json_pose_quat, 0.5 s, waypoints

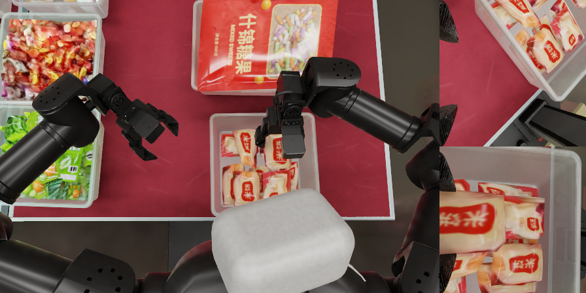R 323 -93 149, -31 -2 -95, -5 100 -1, 71. L 315 211 190, -32 -38 -87, -76 65 -1, 73. Camera 151 67 1124, 17 0 -99, 0 -100 0
{"right": {"position": [0.323, -0.093, 0.149], "rotation": [0.155, 0.022, -0.988, 0.008], "gripper": 0.071}, "left": {"position": [0.315, 0.211, 0.190], "rotation": [0.233, 0.404, -0.878, 0.111], "gripper": 0.073}}

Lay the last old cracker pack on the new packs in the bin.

{"right": {"position": [0.335, -0.102, 0.065], "rotation": [0.155, 0.021, -0.988, 0.008], "gripper": 0.065}, "left": {"gripper": 0.074}}
